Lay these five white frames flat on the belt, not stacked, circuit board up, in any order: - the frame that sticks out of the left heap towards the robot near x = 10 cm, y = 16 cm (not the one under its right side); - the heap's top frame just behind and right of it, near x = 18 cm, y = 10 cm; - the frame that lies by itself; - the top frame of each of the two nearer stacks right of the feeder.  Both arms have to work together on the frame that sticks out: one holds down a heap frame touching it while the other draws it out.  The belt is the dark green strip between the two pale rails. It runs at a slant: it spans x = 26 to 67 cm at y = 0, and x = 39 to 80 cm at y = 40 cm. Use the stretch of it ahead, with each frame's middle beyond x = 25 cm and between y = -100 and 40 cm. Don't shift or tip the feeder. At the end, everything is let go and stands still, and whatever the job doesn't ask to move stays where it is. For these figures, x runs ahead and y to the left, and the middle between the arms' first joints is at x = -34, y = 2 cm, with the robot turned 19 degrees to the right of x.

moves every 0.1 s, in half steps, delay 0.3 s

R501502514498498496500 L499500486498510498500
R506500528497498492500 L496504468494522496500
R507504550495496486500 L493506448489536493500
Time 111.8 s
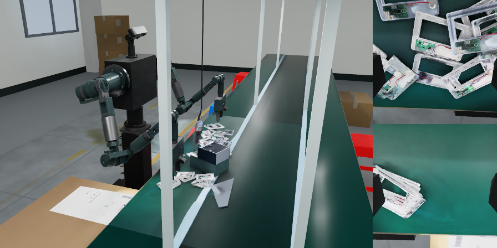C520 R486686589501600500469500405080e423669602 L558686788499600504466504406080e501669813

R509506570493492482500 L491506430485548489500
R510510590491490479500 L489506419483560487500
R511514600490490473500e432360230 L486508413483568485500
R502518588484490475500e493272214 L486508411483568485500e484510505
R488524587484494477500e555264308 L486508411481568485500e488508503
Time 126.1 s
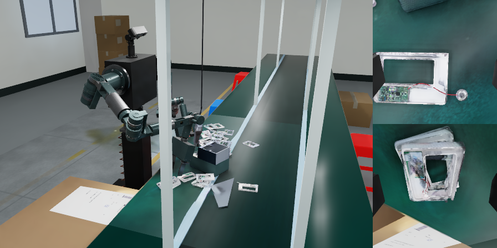C520 R486698617473594479553496415080e443627574 L508701697521591465413501450081e475678793

hold
hold
R500514500 L498514500498502500460
R498528502502500502500 L498530502498502500460
R498532502 L498536504500502500478
R498532500 L496538502502502502491
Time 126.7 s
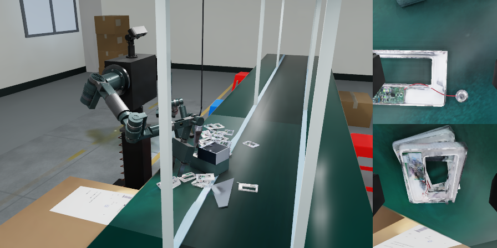C520 R486699617473594479553496415080e442629575 L508703697521591465413501450070e474678794

R498528500 L498532502e480506507
R498524500 L500526502e476506506
R498514500 L498518500
R498508500 L498510500
R500504502500500500460 L500504500500500500463
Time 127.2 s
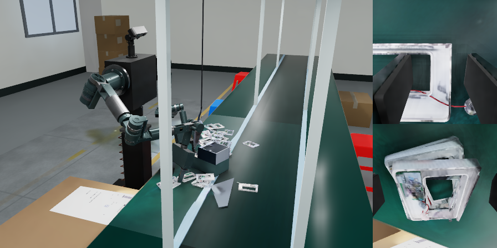C520 R486707617473594480553497415080e441632576 L507712697520592465412500452038e472680798

R500502502500500500460 L500500500500500500463
R500500500500500500460 L500500500500500500485
R500500500500500500460 L500500500500500500485
R500500500500500500460 L500500500500500500485
R500486500 L500488500
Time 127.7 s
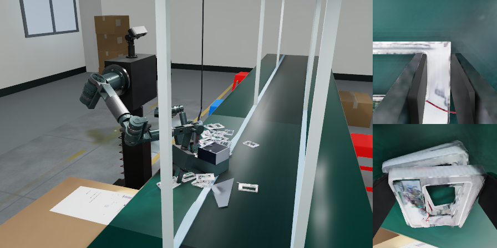C520 R485709617473594480553497415063e441633576 L507713697520591465412500452016e471680798

R500474500 L500474500
R506462500 L504462500
R510452499 L508452497
R510462499 L508460497
R508474499e504500504 L506472498
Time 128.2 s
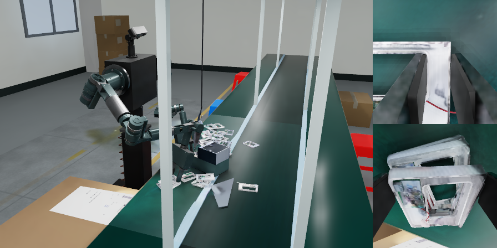C520 R485706618472594480553498415063e442632576 L507711698519592466413500451016e471680797

R504486500e500506504 L504486500
L502496498
hold
hold
hold
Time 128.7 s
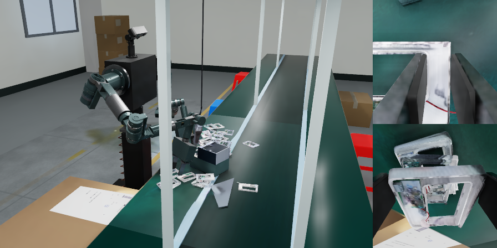C520 R487698617473594480553497415063e443630576 L508703697520592465413500451016e473679794

hold
R514500493500490502490 L513492507
R529500486500480502490 L525484516
R553500476498462500490 L546476529498496498490
R572500469498448500490 L565470540500494498490
R586500462498438502490 L583480547500494500490
R595500458496430502490 L600492549500492500490e559490536
R597498457496430502490 L609500541500492500490e568484532
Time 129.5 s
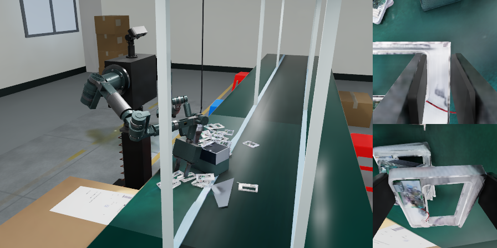C520 R495699613477594474571498430063e447627578 L515699702520591465413500450017e477678795

R597498457496430502490e517484511 L614500526500492498490
R599500455496428500490e511490507 L615504514502492498490
R599500457498430500490 L614504502500494500490
R599498457498430500490 L618504496500492500490e570462495
R597500455496430500490 L618504492500492498490e574456491
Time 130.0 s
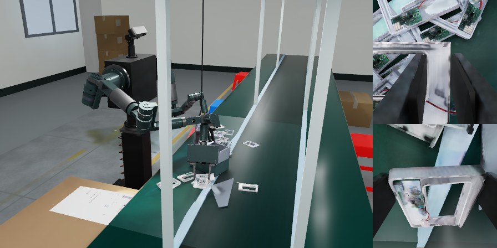C520 R522699602498592462600499491063e453620582 L543697711522591466417500445017e491674800

R595500456496428500490 L616506490502492498490
R595500456496430500490 L613506488502492500490
R588512460496440498490 L596518492
R580522463498448498490e510520523 L576528493500496498490
R556540474498466500490e514528535 L552544497e526476500
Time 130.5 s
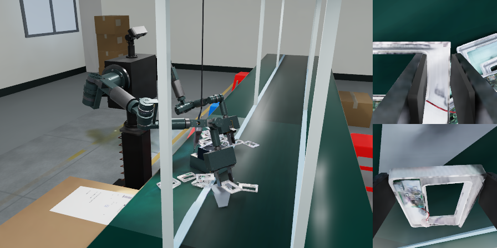C520 R550699590524591468581499559063e455617582 L574700710525592468420501439016e507664797

R535556486500484500490 L532550496e520484505
R518550495500494502490 L518544503
R506540500 L506534502
R502528502 L502524500
R500520504 L500518500
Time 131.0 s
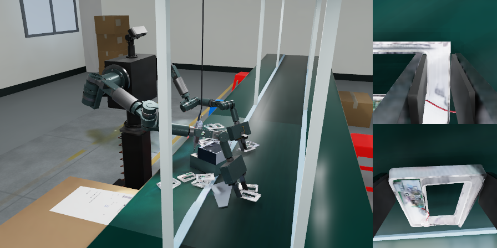C520 R566708581535590476556501583063e458621589 L589710708526591469422501438016e515657794

R500510500500500500517 L500510500500500500518
R500502502500500500517 L500502500500500500518e507496508
R500500500500500498510 L500500500500500500508e507496508
hold
hold
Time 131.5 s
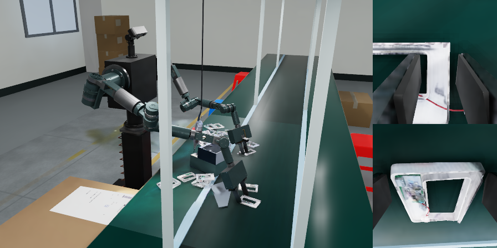C520 R567714582535591476556501583075e460623593 L590714707526591468422501438030e515657794

hold
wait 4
R500480500 L500490500
R500462500 L500482500
R484452505502512502500 L498470502
R469440510504526504500 L498456502500502500500
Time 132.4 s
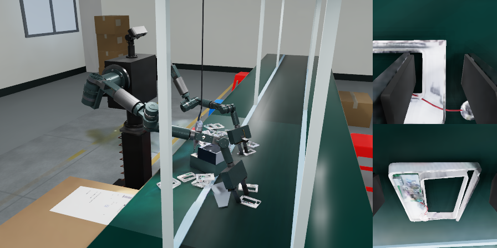C520 R567713582535590476556500583080e459622592 L590714707526591469422501438034e515657795

R443438520509544507500 L489450509498516500540
R422438527511558507500 L479448517498528500540
R406454534512564505500 L470448530500536500524
R392472535514568505500 L458450537500542498506
R388488538514568505500e462528464 L453460543500544498500
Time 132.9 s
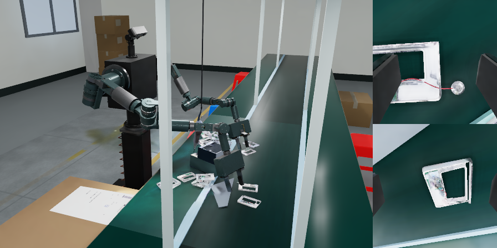C520 R556699586523593473577499564080e457618585 L588704709523591466417500445065e517656798

R387498542514568503500e456542467 L447472548500546500500
R389502552516568499500 L443486552500544500500
R391502555516568497500 L441496554500542498500
R396502563516570497500 L441502554500540500500
R401502571516570495500 L441502554500542500500
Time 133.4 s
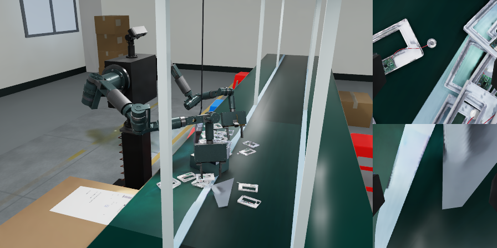C520 R527693597503597478600498502080e448621576 L575693719507591460401501484080e520655812

R409502580513568491500 L441500554500542500500
R414504588513568491500e452560501 L439500554500542500500
R420502596513566489500e459566513 L439500554500544500500
R427502601513564489500 L439502552500544500500
R437502608513554489500 L441502552500542498500
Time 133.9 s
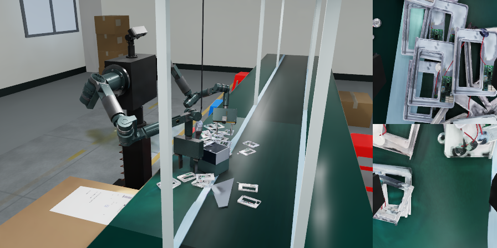C520 R500693618499600493578497437080e435632571 L558693733490591460403501525080e518656827

R449502612513546489500 L441502554500542500500
R464500621513532487500 L439502554500540500500
R474500624511520487500 L443502552500538500500
R488500627511508489500 L451512543500532500500
R501500628511500489500 L460520535500524500500
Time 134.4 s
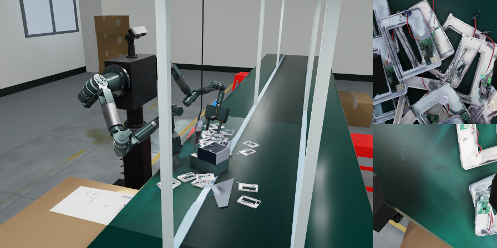C520 R483693646509600504534500406080e429647578 L541693748475591467422502563080e516655839

R515498629511496487500 L472526524502516500500
R521498627511492485500 L485530515502508500500
R534496622513490483469 L490524507
R546498617515490481469 L496516502
R559498610517488479490 L498510502
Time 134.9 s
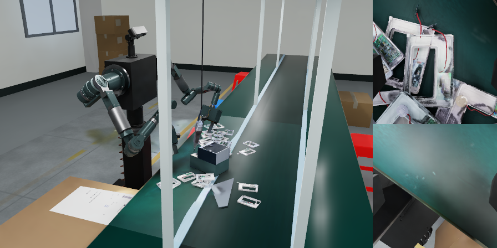C520 R484693679522597513529506405080e436657598 L530697757468591475439501580080e513655846

R567498604517486479500 L500506502
R578496593518488477500
R586496586520488475500
R588498582518488475500
R587502578516488477500
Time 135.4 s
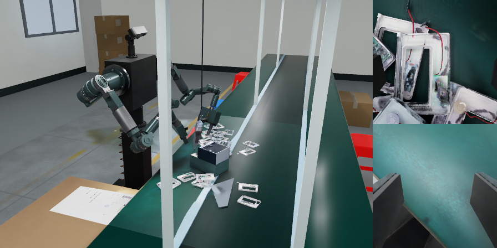C520 R500692710538587531541514410050e441660614 L529700758468591475440501580080e511655847

R570514563513492483500
R553526549507496489500
R534528532
R519524521
R509514509
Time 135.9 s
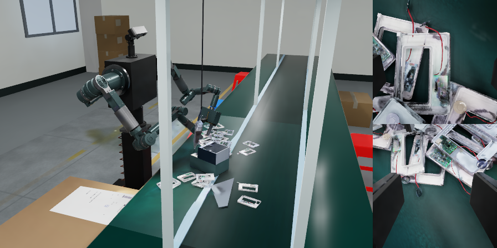C520 R522694730551572547553517417050e443660622 L529700758468591475440501580080e511655847

R500504502 Le504492506
Le504492506
hold
hold
hold
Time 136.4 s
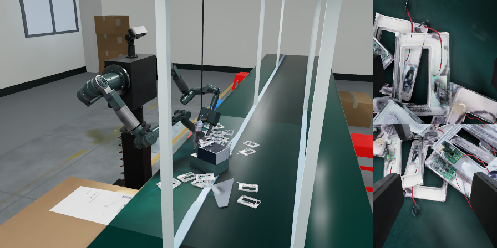C520 R526698733552571548553517417050e443660627 L529701758468591475441501580080e511655848

hold
R504514504502500500460 L500512500500502500460
R507528508502500500460 L500522500500502500460
R509540509500502500472 L500530502500502500478
R511548513498502500486 L500538504500502500492
R507536512 L498532504
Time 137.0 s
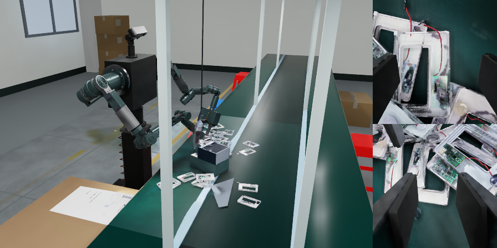C520 R527700734552570549553518417021e443661628 L529702758468591475441501581051e511655848

R504522506 L498524502
R502516504 L500520500
R502516502 L500516500
R502516502 L500510500
R502514502 L498508500
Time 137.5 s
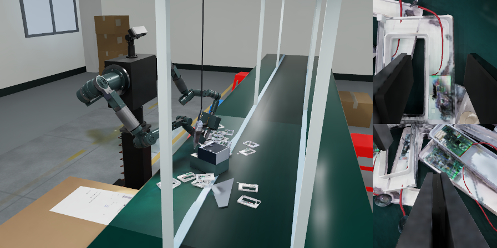C520 R529709736552571547553517417000e442662631 L530710759468591476442501581037e510656849

R500506502 L498504500500502500463
L500500500500502500463
L500500500500500500479
L500500500500500500479
L500500498500500500479
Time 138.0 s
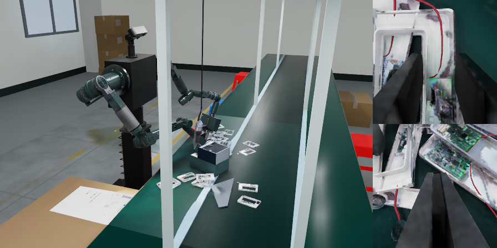C520 R530711737553570548553517417000e442662632 L529712759467591476442501582022e509657848

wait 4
L488500499
L478498495
L474498494
L471498492
L470498494
L472496494
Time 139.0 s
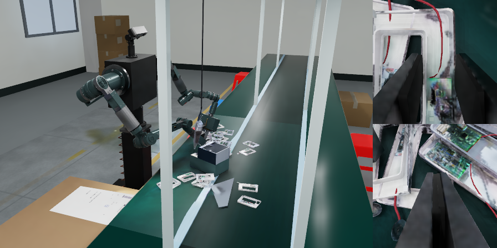C520 R530711737552570548553517417000e442662632 L527712758468592476442501581022e508658849

L478484501
L485470509
L499456520
L512446529
L514458527
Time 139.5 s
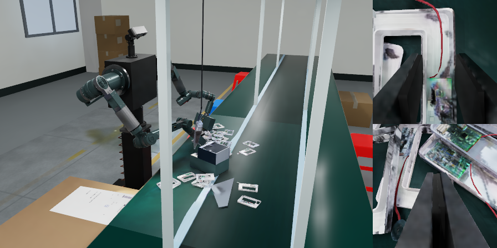C520 R530711737552570548553517417000e442662632 L520709757468591476442501582022e506659850

L513472519
L507486508
L502496502
hold
hold
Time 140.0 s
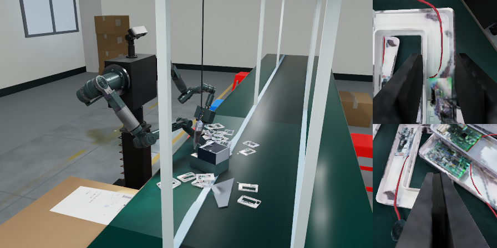C520 R530711737552570548553517417000e442662632 L521700763467591476442501581022e508655854

hold
L520498501500490500490
L540494503500480502490
R500484500 L575492507498464502490
R498468500 L603490509496450500490
R485452491 L619494512496444500490
R473440486 L627500512496440500490
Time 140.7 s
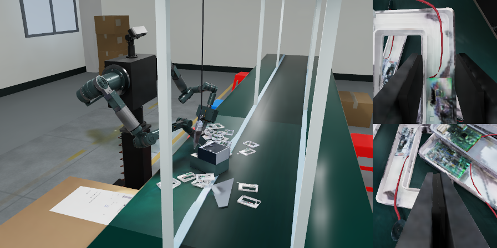C520 R529711737552571548553517417000e441662632 L527698763469591472433500574022e508654855

R462440476500502500500 L629502511496436500490
R454442471500502502500 L629502511496436500490
R446448470493508513540 L629502511496436500490
R444456468484514523540 L627500512496436500490e505518460
R448460477480516527540 L627502512494436500490e511518451
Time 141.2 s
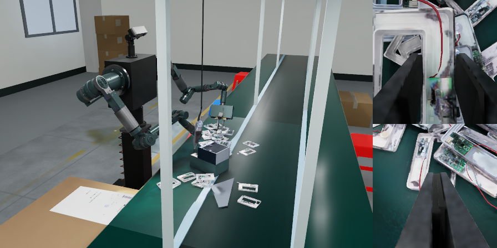C520 R522698734552572547552517416000e442662628 L561698767490589456404502526022e508654854

R453472479478518530540 L627502510494436500490
R469480488485512521525 L621510512496444502490
R482486497491508513505 L613516508496450500490
R492494499494504506500 L581538507498466500490
Re512488493 L552552503498484500490
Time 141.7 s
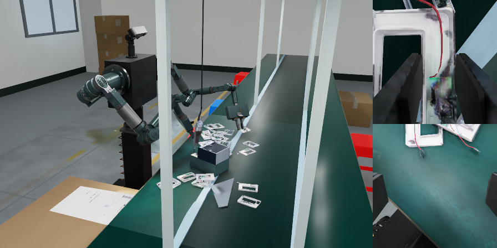C520 R507689725538588527537513408077e447657633 L596699770518588455406502465022e511656845

Re511488487 L526550502498494500490
L510542501
L504532500
L500520498
L500510500500500500515
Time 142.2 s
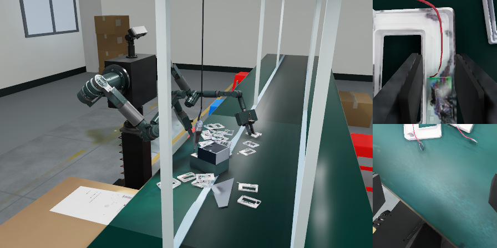C520 R506687725535591523534511406080e450654635 L613709772528586458416501445022e515656836

Re507494491 L500502500500500500515
Re505494492 L500500500500500500507
hold
hold
hold
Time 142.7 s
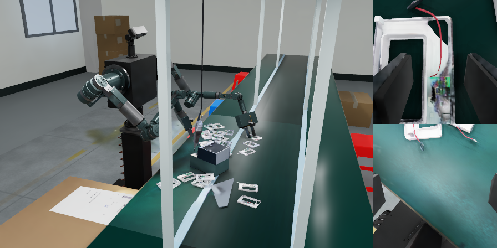C520 R506687725535591523534511406080e451654635 L614712772528586458417501445038e514657835

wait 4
L500482502
L500464500
L487446509500498500540
L473432522500498500540
L455430541500500500521
L435432554
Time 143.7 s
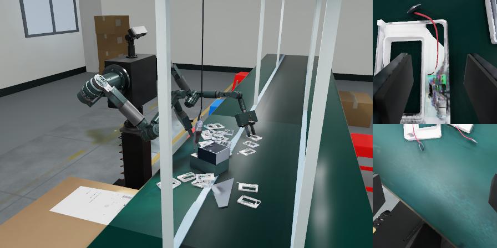C520 R506687725535591523534511406080e451653635 L613708772528587458417500445048e514657837

L437440554
L443448548
L462466533
L479480519
L489490511
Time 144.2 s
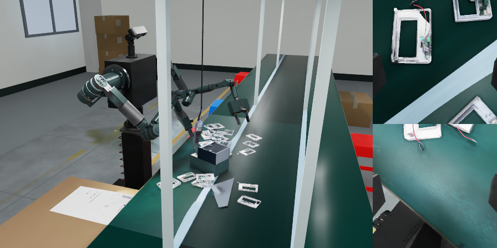C520 R506687725535591523534511406080e451653635 L599690783528587458417500445080e507657849

L496500504e496506494
Le497506492
hold
hold
hold
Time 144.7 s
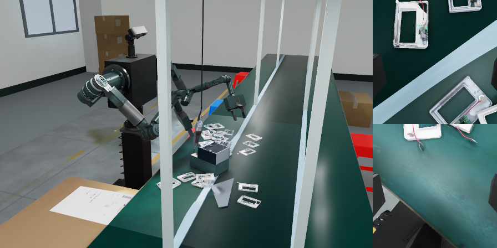C520 R506687725535591523534511406080e451653635 L594686787528587459417500444080e504657853

hold
hold
hold
hold
hold
